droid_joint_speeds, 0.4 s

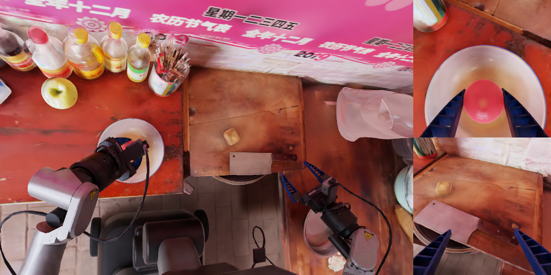R joints 35 -29 -33 -108 82 -56 16, 254 -410 95, 76 32 -56, 39 -92 1, 102. L joints 0 30 -6 -115 -126 -71 -46, 342 143 45, 34 -54 -77, -85 -53 0, 56. Camera 300 200 863, 9 -34 -94, -3 -94 34

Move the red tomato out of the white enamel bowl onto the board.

[0.00, 0.00, 0.00, 0.00, 0.00, 0.00, 0.00, 0.00, -0.04, 0.18, -0.04, -0.16, 0.08, -0.02, -0.23, 0.48]
